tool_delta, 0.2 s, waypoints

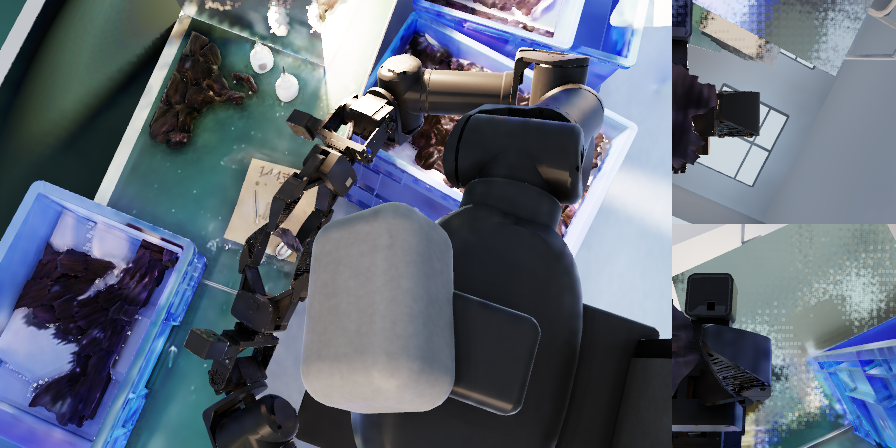R -85 866 170, -55 1 -84, 36 91 -22, 74. L -73 865 186, 34 -28 90, 80 -42 -43, 79. Camera 1084, 0 98 22, 100 0 0

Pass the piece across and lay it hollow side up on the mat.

R500500500500500500489 L500500501500500500489
